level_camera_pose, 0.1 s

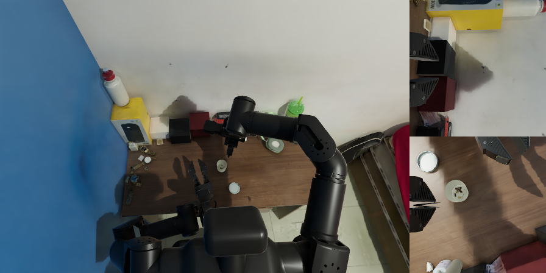R 106 990 460, 0 100 0, 29 0 96, 8. L -57 1019 414, -29 4 96, 96 1 29, 27. Camera 1146, -1 88 48, 100 1 0
R526747365500600500529500596008 L486755353471504596596501529027

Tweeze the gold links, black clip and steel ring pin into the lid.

R525747364500600500528500596007 L478756351461506592592501540028
